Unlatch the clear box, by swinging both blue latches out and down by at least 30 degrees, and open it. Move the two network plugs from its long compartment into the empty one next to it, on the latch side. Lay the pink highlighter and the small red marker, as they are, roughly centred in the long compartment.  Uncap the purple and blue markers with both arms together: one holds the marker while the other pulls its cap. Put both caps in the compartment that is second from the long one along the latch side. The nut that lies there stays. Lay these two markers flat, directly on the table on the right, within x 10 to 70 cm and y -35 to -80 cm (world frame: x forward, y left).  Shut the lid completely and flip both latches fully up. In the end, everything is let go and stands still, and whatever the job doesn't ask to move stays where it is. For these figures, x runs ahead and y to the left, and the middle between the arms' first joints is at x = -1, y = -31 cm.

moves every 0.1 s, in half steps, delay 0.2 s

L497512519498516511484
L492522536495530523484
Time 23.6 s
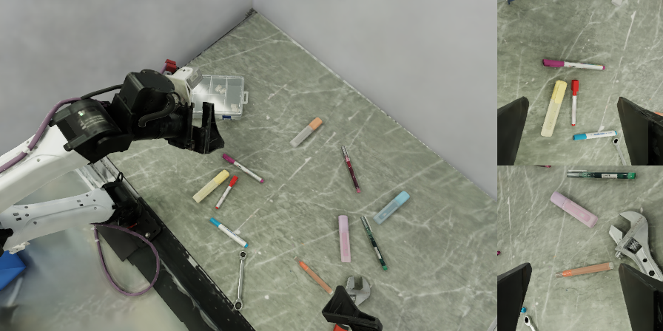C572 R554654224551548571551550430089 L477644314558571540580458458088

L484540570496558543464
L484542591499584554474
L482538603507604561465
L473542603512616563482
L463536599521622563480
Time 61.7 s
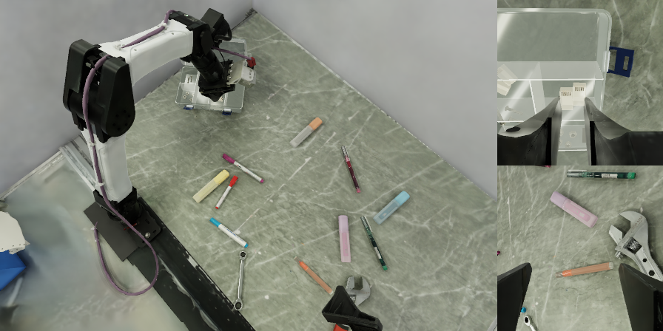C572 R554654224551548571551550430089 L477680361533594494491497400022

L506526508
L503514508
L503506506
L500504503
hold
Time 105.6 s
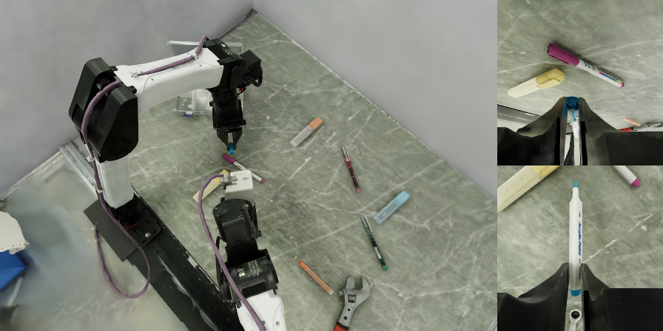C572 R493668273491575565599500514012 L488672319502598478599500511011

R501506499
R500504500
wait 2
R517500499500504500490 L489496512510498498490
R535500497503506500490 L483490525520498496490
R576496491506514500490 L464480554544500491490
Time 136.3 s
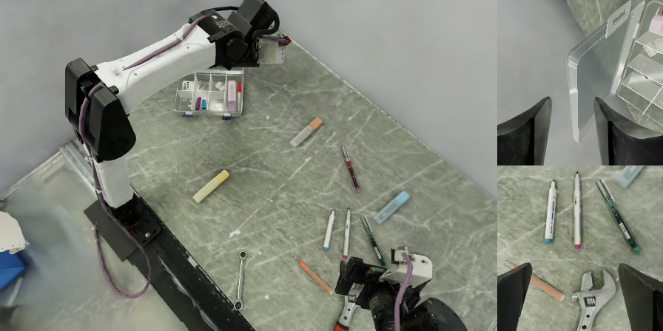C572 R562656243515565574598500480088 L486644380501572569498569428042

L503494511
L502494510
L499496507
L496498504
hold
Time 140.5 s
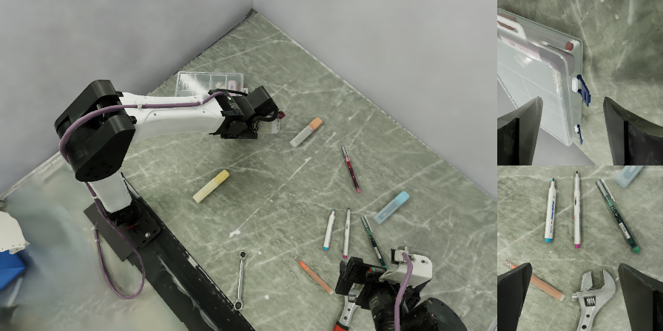C572 R562656243515565574598500480088 L485678346502583555497555417060

L499514499500502500493
L499518499499502501492
L503518500
L504510501
L504506501
L504504501501502499483
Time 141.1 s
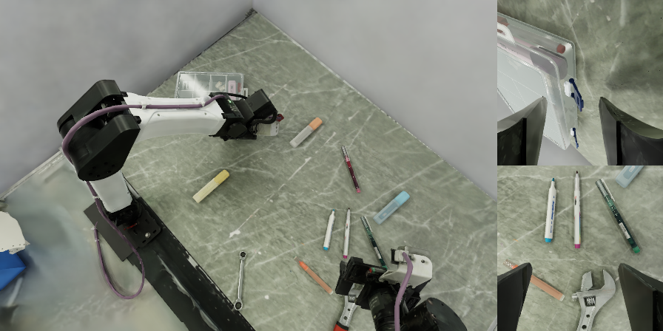C572 R562656243515565574598500480088 L485680346501583555497555417052

L504504501500502500483
L501506499499502499488
L500512492494504500500
L500512492493504502500
L500510492493504502500
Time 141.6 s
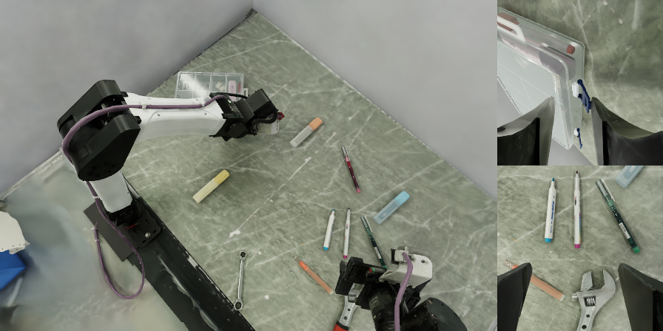C572 R562656243515565574598500480088 L485680347501581558498558419036

L501510493493504502490
L500508494493504502490
L501508496494502500483
L501508493492502500488
L501510493490502499481
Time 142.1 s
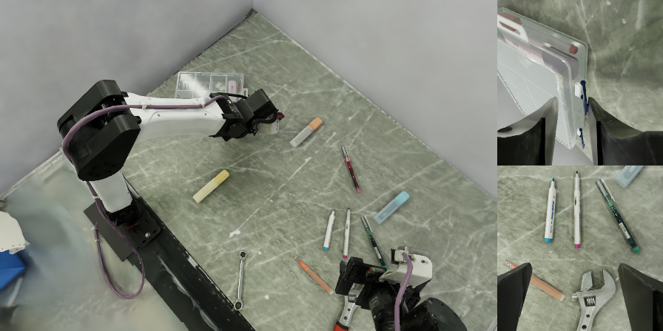C572 R562656243515565574598500480088 L485679348501580559497559420027

L501512490487502499486
L500514489487502499489
L501514487487502499490
L501514487487502499491
L501514487487502499491
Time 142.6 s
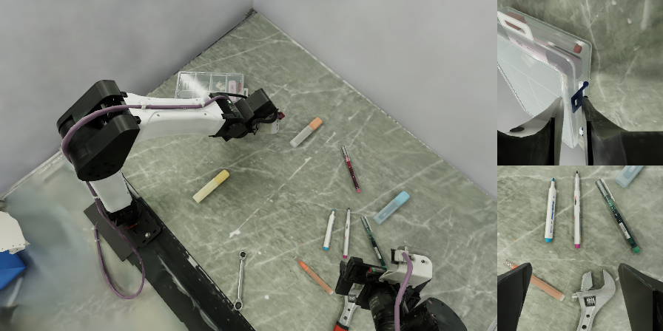C572 R562656243515565574598500480088 L485678348501580560496560420018

L500514489487502499490
L500514489487502499490
L500514489487502499490
L501514487487502499490
L501514487487502499490
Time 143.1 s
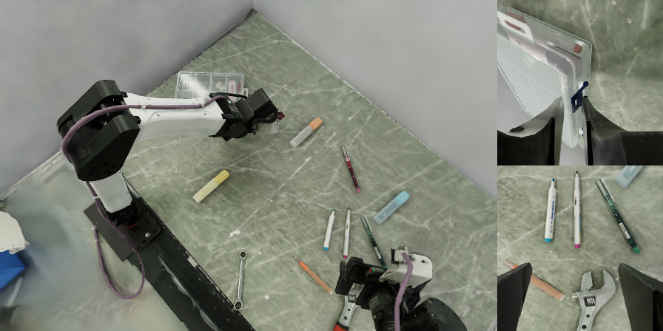C572 R562656243515565574598500480088 L485678348501580560496560420018

L501514487487502499490
L501504487487502499514
L501492487487502499500
L501480487487502499513
L501460496493500499500
L482446499494500497516
L460434502497498497516
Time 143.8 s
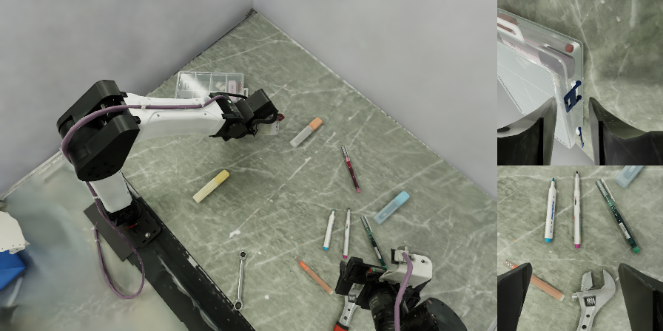C572 R562656243515565574598500480088 L485679347501582557495557418032

L413442506501498496517
L365458514506496497506
L343482513506496500508
L361490518508500500500
L420496524513504495500
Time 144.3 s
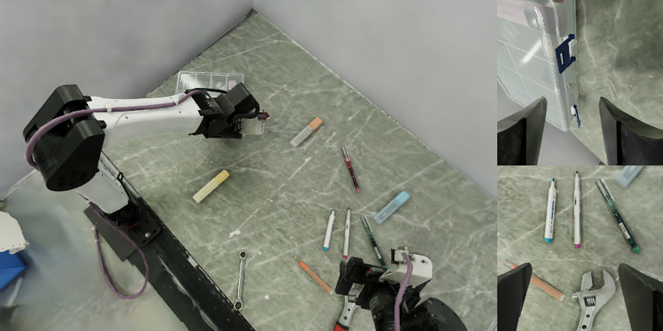C572 R562656243515565574598500480088 L467677343499586551496551414053

L461502527514506494500
L494494530514504494500
L505486530514502494500
L504478528513500495500
L500478527513498495500
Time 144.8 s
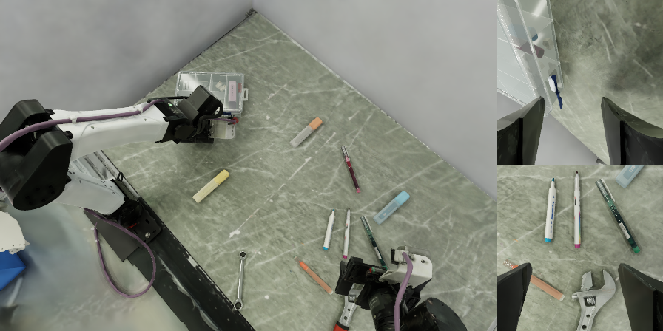C572 R562656243515565574598500480088 L456681343501586550494550414056

L497478524513496498500
L497478524513496498500
L497478521511496500500
L497480519508496500500
L496482513507498501500
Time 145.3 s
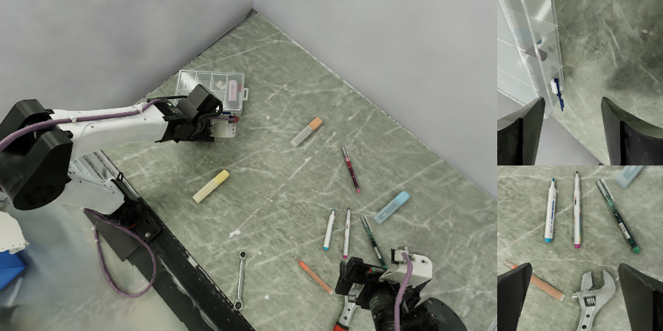C572 R562656243515565574598500480088 L457680345503585552495553415056

L499484507
L503488506
L503492503
L504496501
L504496501
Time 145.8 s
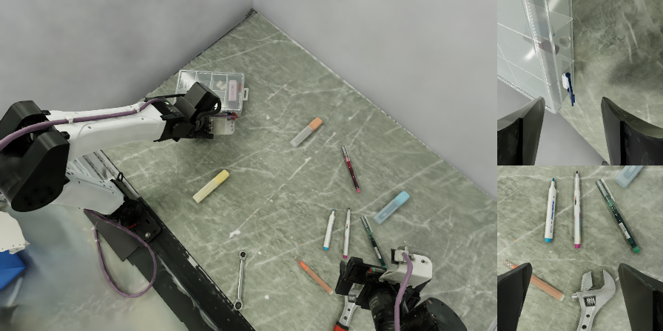C572 R562656243515565574598500480088 L456679346501583555496555417056

L504496501
L504498501
L504498501
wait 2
L500502497
L500504497
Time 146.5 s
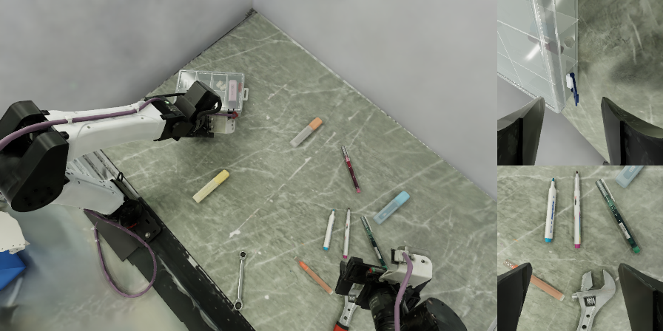C572 R562656243515565574598500480088 L456678347502583556496556417056

L500504497
L500502497
L500502497
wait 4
L501508501
L500514506499504499500
L502520507499506499495
L502524507499506499495
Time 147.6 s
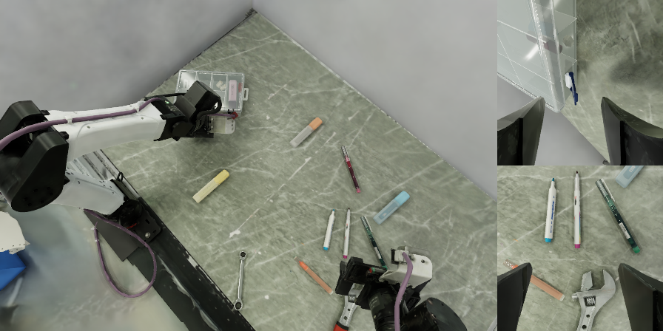C572 R562656243515565574598500480088 L456678347502583555495555417056

L497524506
L496522502
L493520499499500499483
L491520498499500499483
L490520496497500500488
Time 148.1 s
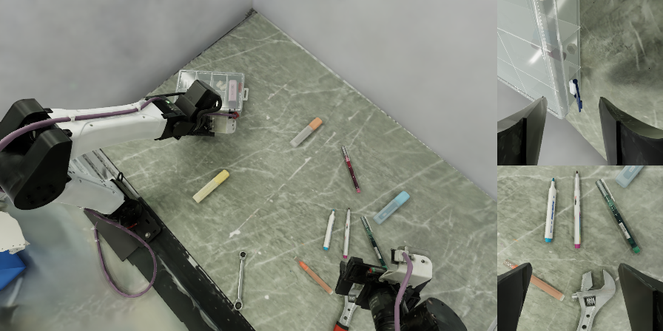C572 R562656243515565574598500480088 L457678348504583556493556417047

L488522495
L488522492
L491518492
L494512495497500503491
L493510496497500503491
